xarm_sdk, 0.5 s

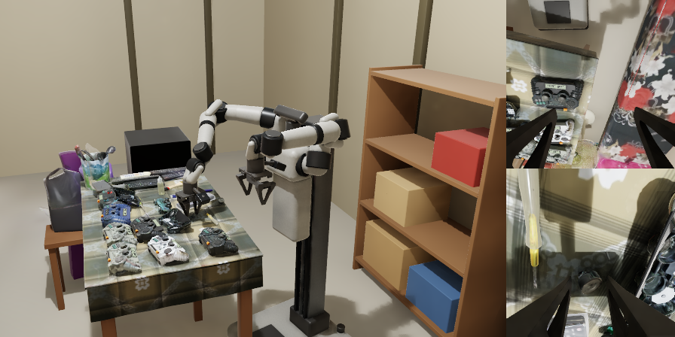R 448 -92 22, 1 2 -100, 100 9 1, 41. L 390 271 211, 0 0 -100, -1 100 0, 89. Base. Camera 1161 1434 816, -51 -79 -34, -84 55 0
right.set_servo_cartesian([448.2, -92.1, 22.0, 179.6, -0.9, 95.4])
right.set_gripper_position(384)
left.set_servo_cartesian([389.7, 270.8, 210.8, -179.9, -0.2, -179.7])
left.set_gripper_position(842)
base.move(0.0, 0.0, 0.0)

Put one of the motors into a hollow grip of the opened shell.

right.set_servo_cartesian([448.9, -93.7, 19.2, 179.7, -0.6, 95.3])
right.set_gripper_position(393)
left.set_gripper_position(841)
